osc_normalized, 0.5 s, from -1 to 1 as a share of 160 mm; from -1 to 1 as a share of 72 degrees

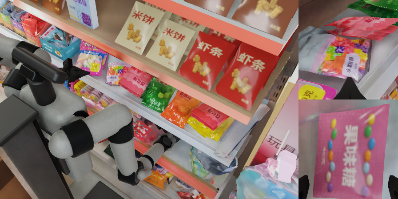R 472 -171 35, 54 24 -81, 82 -36 44, 82. L 320 221 392, 78 -59 -21, -62 -70 -34, 0. Camera -287 -585 1365, 51 38 -77, 60 -80 0

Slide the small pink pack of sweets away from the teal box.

[0.033, 0.050, -0.007, 0.000, 0.000, 0.000, -0.85, 0.000, 0.000, 0.000, 0.000, 0.000, 0.000, 1.00]
